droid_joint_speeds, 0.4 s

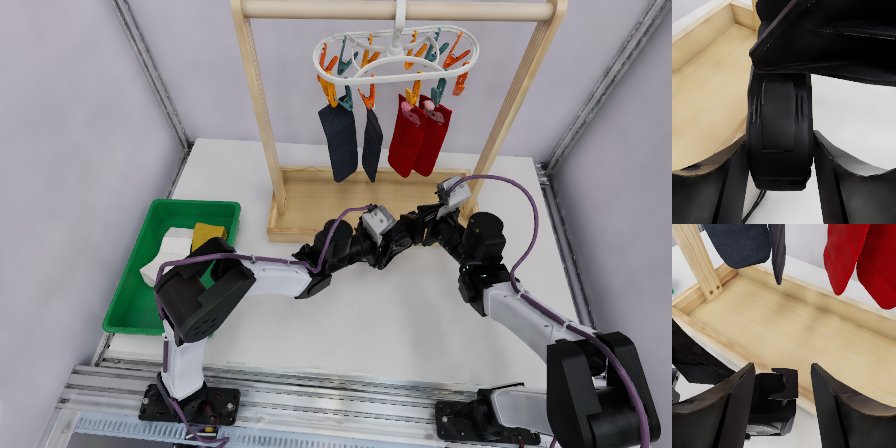R joints 13 78 35 35 -21 0, 387 -150 209, 82 57 -12, 57 -82 -4, 43. L joints -47 114 59 45 9 1, 357 -114 140, 55 -82 -16, -83 -56 1, 44. Camera -107 -13 889, 56 4 -83, 6 -100 -1

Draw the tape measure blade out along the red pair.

[0.00, 0.00, 0.00, 0.00, 0.00, 0.00, 0.50, 0.00, 0.00, 0.00, 0.00, 0.00, 0.00, 1.00]
